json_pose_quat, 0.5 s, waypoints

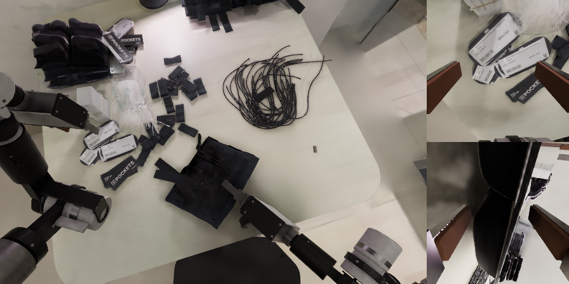R 357 28 53, 59 68 -44, 14 45 88, 57. L 488 419 110, 1 -3 -100, -7 -100 3, 74. Camera 313 42 640, 27 7 -96, 4 -100 -6
{"right": {"position": [0.357, 0.028, 0.053], "rotation": [0.231, 0.217, 0.819, 0.478], "gripper": 0.057}, "left": {"position": [0.488, 0.419, 0.110], "rotation": [0.015, 0.999, -0.037, 0.005], "gripper": 0.074}}

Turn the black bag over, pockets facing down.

{"right": {"position": [0.354, 0.020, 0.050], "rotation": [0.230, 0.209, 0.858, 0.408], "gripper": 0.074}, "left": {"position": [0.512, 0.320, 0.136], "rotation": [0.032, 0.990, -0.134, 0.043], "gripper": 0.069}}
